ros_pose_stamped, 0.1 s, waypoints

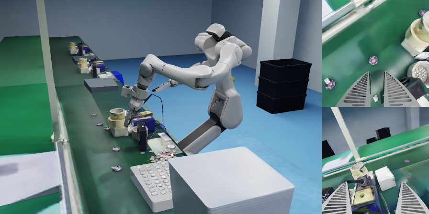R 296 -265 231, 93 -2 -37, -13 -95 -29, 119. L 583 81 168, 29 -24 -93, -63 -78 0, 33. Camera 973 1684 865, -32 -88 -34, -94 35 0
right_pose: {position: {x: 0.2965, y: -0.2647, z: 0.2309}, orientation: {x: -0.815, y: 0.137, z: -0.556, w: 0.083}}
right_gripper: {position: 0.1190}
left_pose: {position: {x: 0.5827, y: 0.0813, z: 0.1682}, orientation: {x: 0.926, y: -0.326, z: 0.182, w: 0.066}}
left_gripper: {position: 0.0330}

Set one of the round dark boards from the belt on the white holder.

left_pose: {position: {x: 0.5876, y: 0.0782, z: 0.1552}, orientation: {x: 0.925, y: -0.327, z: 0.182, w: 0.067}}
left_gripper: {position: 0.0597}
